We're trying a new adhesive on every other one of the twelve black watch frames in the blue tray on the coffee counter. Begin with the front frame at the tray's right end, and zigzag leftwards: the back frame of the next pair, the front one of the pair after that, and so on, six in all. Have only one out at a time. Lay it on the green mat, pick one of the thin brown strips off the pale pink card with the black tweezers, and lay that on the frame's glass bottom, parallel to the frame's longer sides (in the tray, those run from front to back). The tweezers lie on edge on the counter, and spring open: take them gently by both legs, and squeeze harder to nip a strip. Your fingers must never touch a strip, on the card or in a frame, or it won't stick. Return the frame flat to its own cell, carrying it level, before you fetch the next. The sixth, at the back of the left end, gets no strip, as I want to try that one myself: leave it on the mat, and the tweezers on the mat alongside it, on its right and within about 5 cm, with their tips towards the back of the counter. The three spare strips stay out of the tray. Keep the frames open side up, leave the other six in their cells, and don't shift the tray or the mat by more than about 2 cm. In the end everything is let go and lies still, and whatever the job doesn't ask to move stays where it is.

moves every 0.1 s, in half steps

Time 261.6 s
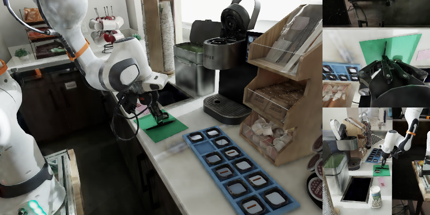C529 R492611417523597510461499592008e418466361

hold
hold
R498498499500500500516
R498498499500500500516
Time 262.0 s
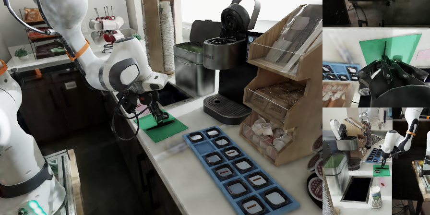C529 R492611417523597510461499592014e418466361

R498496499500500500514
R498496499500502500506
R498480499
R498466499
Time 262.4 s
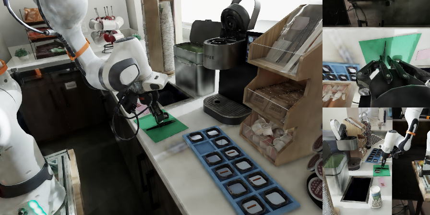C529 R492610417523597511461499592024e418466361

R498458499497500501532
R497454498496500502532
R495460509493502508530
R496468519491502511521
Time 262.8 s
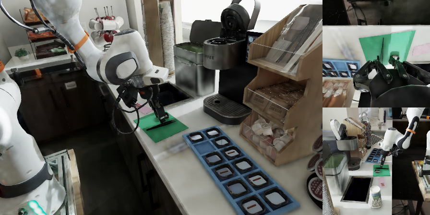C529 R493605419522597511462498592047e414465360

R500478539488504521513
R504488551486506527500
R505496547488506523500
R507510546489504522500
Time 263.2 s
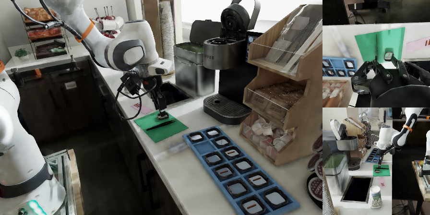C529 R493602425513599506464499593056e415466361

R506520541489506522500
R505524538490506520500
R503524534491506518500
R502524527494506515500
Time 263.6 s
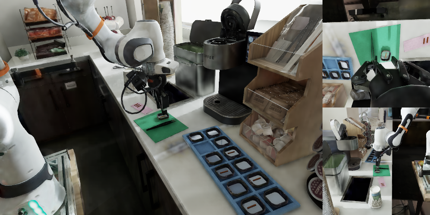C529 R494604430506600503464499593056e422468365

R499524521495508513500
R500522516494508510500
R497516512494508510500
R497516510495506509500
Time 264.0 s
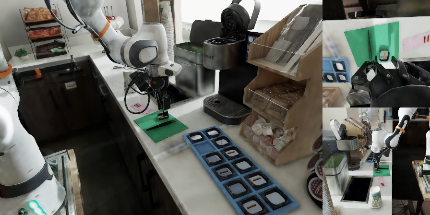C529 R495607433502600502465498594056e426470367

R496516507494506506500
R495514504494506506500
R495508501495506504500
R496504500495506504500
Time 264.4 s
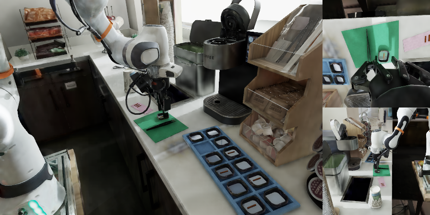C529 R495609434501600502466498594056e427470368

R497502498495506504500
R497500498495506504500
R497500498495506504500
R497500498496504502500
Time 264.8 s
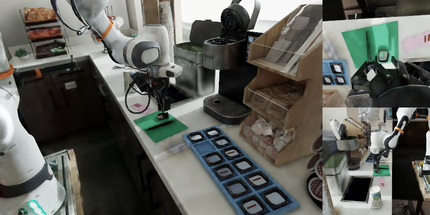C529 R494609434500600501467499594056e428471369

hold
hold
R502502497
R503502495
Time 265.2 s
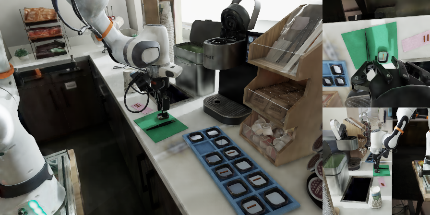C529 R494609434499600501468499595056e428471369

R505500496
R504500498
hold
hold
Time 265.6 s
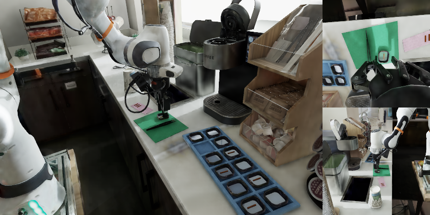C529 R494609433499600500468500595056e428471369

hold
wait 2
R501504498
R501510498500502500500
R501514498
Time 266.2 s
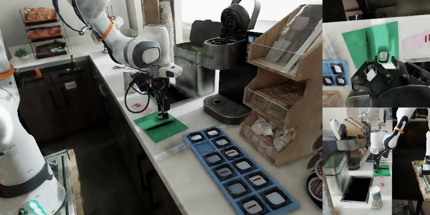C529 R494609433499600500468500595056e428471369

R503516499
R503514502
R505512503
R505508503
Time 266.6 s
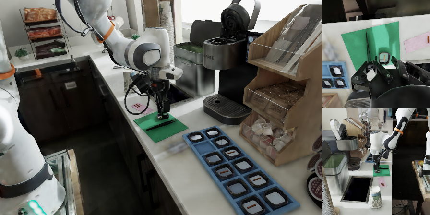C529 R494611433498600499468500595056e429472369

R505504503
R507502504
R507502504
R507502504
R505502503
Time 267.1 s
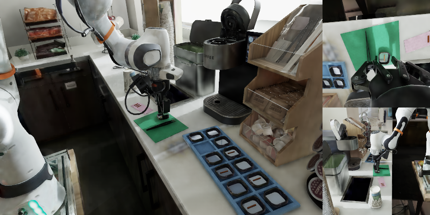C529 R494611433499600499468500595056e430472369

R504502500
hold
hold
hold
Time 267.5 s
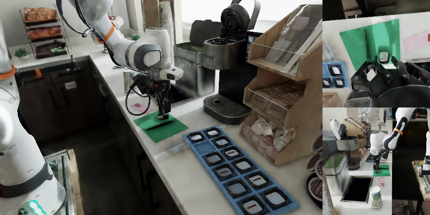C529 R495611434499600500469500595056e430472370

hold
R497500498
R497500498
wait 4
R497498501500500500460
R497498501500500500460
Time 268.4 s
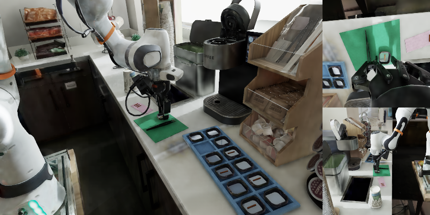C529 R494612433499600500469500595049e430472370

R497498501500500500460
R500498500500500500460
R500498500500500500460
R500498500500500500460
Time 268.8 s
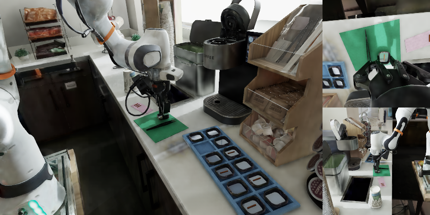C529 R494612433499600500469500595041e430472370

R500498500500500500460
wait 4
R500478500
R500460500
R499448497
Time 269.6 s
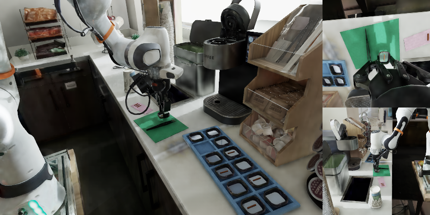C529 R495610434501600501469500595041e429471369

R496442495
R500448484
R505458473
R519474449499500506490
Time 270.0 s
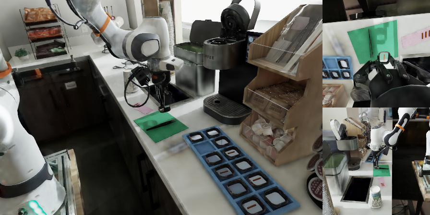C529 R497602432503600500469501595041e424469366

R531488428500500507490
R528496433500500507490
R531500428500498507490
R531500428500498507490
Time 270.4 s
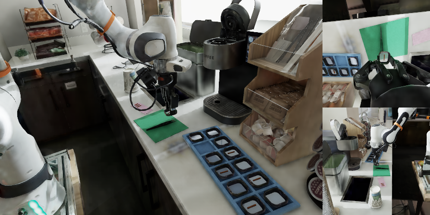C529 R504601422503600500469501595041e424468364

R534500423500498507490
R523498442500498507490
R524498440500498507490
R528498438503498507490
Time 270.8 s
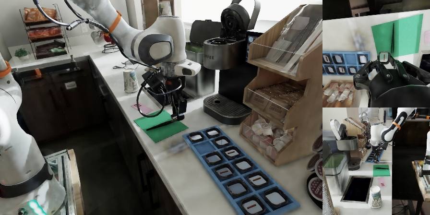C529 R509601413503600499469502595041e425468362

R534498427503500507490
R526498441503500507490
R529498440503500507490
R533498441503498507490
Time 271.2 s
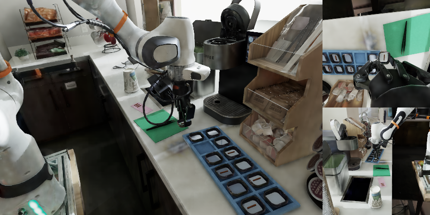C529 R515601401502600499470501595041e426468360

R541498431503498507490
R533498448501498505490
R537502445503498507490
R539504446502498508490
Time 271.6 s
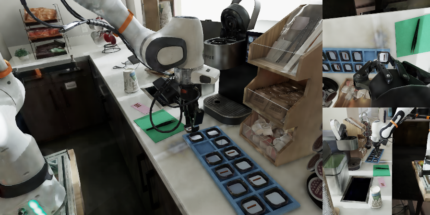C529 R520600391503600499469502595041e427468358

R538508448502498508490
R539518451502498508490
R534526459502498508490
R530530469502498508490
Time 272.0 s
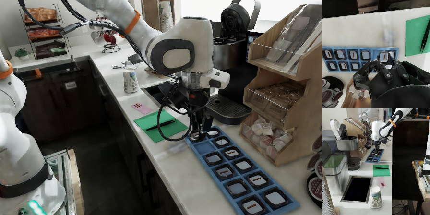C529 R525601383503600499469502595041e429469357

R526528480503498507490
R522528487503500507490
R519528492504500505490
R519528495504498505490
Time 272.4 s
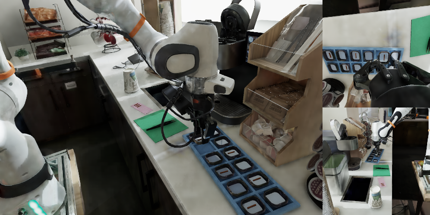C529 R526603380501600498469502595041e432470357

R518528497504498505490
R520526498505498503490
R519528500
R518530501
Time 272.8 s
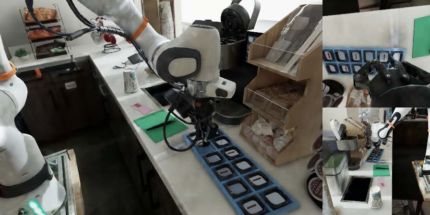C529 R526606379501600498469502595041e434471357

R517526503
R516522505
R516516505
R516514505
